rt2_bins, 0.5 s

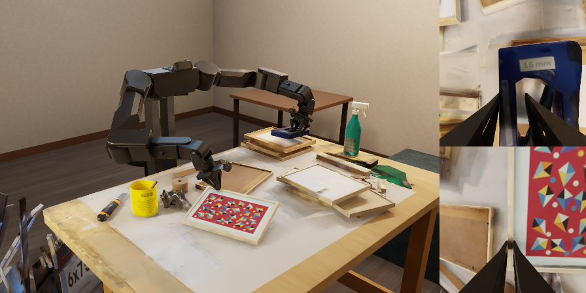R 525 -171 80, 21 36 -91, 35 -90 -28, 9. L 368 513 113, 6 -51 -86, -100 3 -9, 43. Camera 1662 -1186 806, -70 63 -34, 67 74 0

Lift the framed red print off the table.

0 128 127 128 128 128 128 255 129 128 115 128 127 128 255
